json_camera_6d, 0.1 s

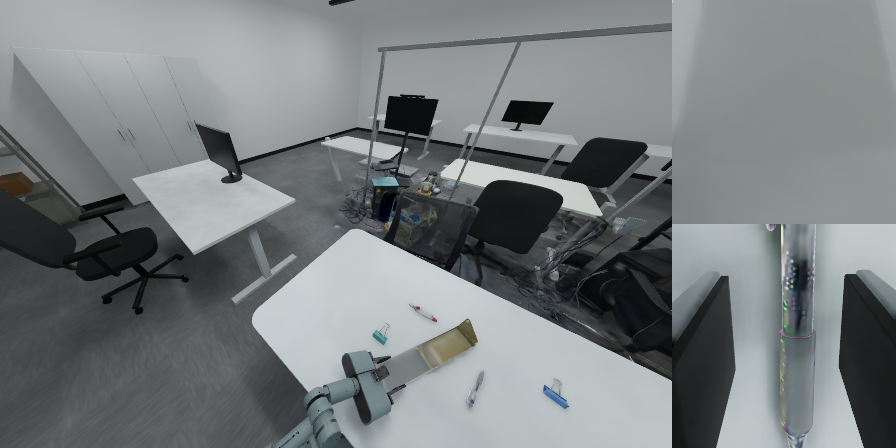R 726 862 144, 0 79 61, -59 -50 64, 30. L 188 493 622, 78 25 57, 35 58 -74, 75. Base. Camera 797, 0 -79 -62
{"right": {"position": [0.726, 0.862, 0.144], "rotation": [-0.810, 0.357, -0.465, -0.586, -0.496, 0.640], "gripper": 0.030}, "left": {"position": [0.188, 0.493, 0.622], "rotation": [0.512, -0.777, -0.366, 0.353, 0.578, -0.736], "gripper": 0.075}, "base": [0.000, 0.000, 0.000]}

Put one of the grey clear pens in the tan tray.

{"right": {"position": [0.727, 0.866, 0.149], "rotation": [-0.811, 0.356, -0.465, -0.585, -0.497, 0.640], "gripper": 0.028}, "left": {"position": [0.188, 0.493, 0.622], "rotation": [0.513, -0.777, -0.366, 0.352, 0.579, -0.735], "gripper": 0.034}, "base": [0.000, 0.000, 0.000]}
